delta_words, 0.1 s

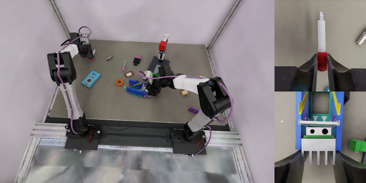R 94 819 465, -68 72 18, 26 1 97, 49. L -331 816 757, 22 74 64, 97 -21 -10, 18. Camera 869, 1 87 49, 100 -2 0

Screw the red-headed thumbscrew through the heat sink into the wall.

R right 0 tipaway 0 close 15 L right 24 up 58 near 18 tipaway 6 cw 2 tipright 12 close 15
